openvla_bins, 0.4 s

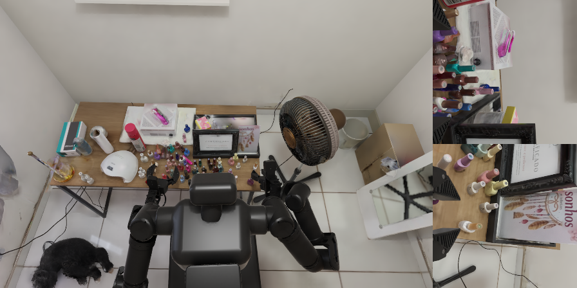R 220 149 1313, -17 -21 96, 98 -12 15, 39. L -271 108 1354, 9 -69 71, 99 11 -2, 108. Camera 1361, 0 -49 -87

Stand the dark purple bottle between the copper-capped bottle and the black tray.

120 130 132 119 131 130 89 128 128 128 128 128 128 255
